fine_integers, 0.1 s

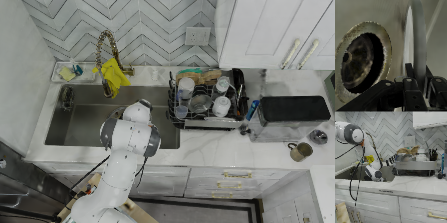R 482 416 -165, 10 82 -56, 6 56 83, 12. Camera 54 -250 1178, 41 30 -86, 60 -80 0
48222,41608,-16480,1585,27208,14428,1171

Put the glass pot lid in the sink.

48132,41562,-16190,1654,27214,14469,4
